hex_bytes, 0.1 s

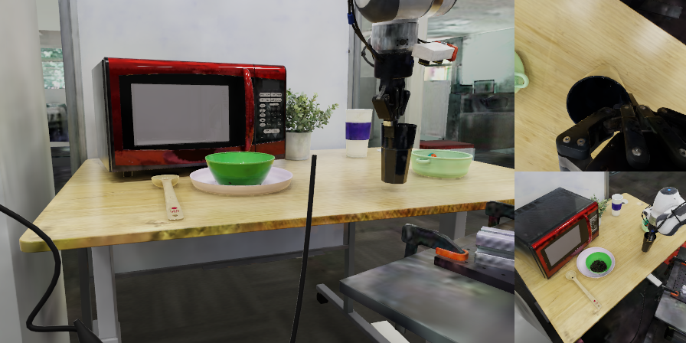R 289 84 850, 7 99 8, -68 10 -72, 4. Camera 219, 0 20 98, 100 0 0

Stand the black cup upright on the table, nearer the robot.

80F80D81C7FE805811FFD
